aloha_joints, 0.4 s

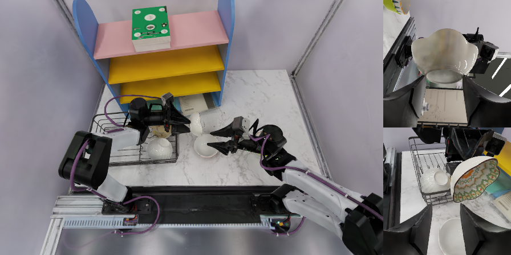R joints 32 55 23 32 -42 -4, 197 -42 237, 25 97 1, 97 -25 8, 39. L joints -16 92 40 48 71 -88, 262 51 229, 4 -100 -2, 6 -2 100, 52. Camera -109 14 859, 50 3 -87, 0 -100 -3
[-0.286, 1.609, 0.690, 0.836, 1.241, -1.536, 0.63, 0.561, 0.961, 0.408, 0.556, -0.741, -0.077, 0.48]

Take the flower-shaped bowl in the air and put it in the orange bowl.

[-0.284, 1.597, 0.705, 0.873, 1.273, -1.561, 0.48, 0.561, 0.961, 0.408, 0.556, -0.741, -0.077, 0.49]
